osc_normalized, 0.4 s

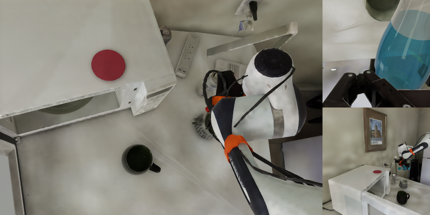R 631 -265 262, -5 -38 -92, 99 -15 1, 66. Camera 454 196 982, 24 -23 -94, -6 -97 23

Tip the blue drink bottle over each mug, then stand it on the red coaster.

[0.126, 0.492, 0.411, 0.336, -0.045, 0.024, 0.40]
